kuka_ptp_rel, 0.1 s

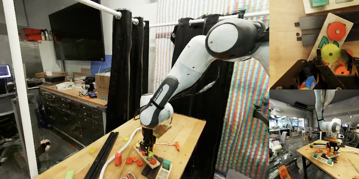R joints -11 32 8 -121 -5 149 -7, 553 -21 65, -8 2 -100, -13 99 3, 35. Camera 136 468 606, 71 -65 -25, -68 -74 -1

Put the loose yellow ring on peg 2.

GRIP(0.1)
